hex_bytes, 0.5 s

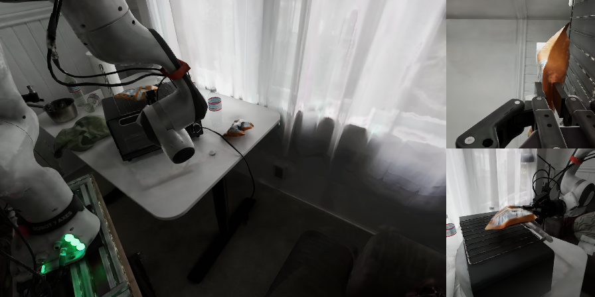R -303 379 788, -48 -13 87, -6 99 11, 16. Camera 640, -5 63 77, 100 7 0

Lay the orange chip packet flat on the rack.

80089686C6B47F87E4D31
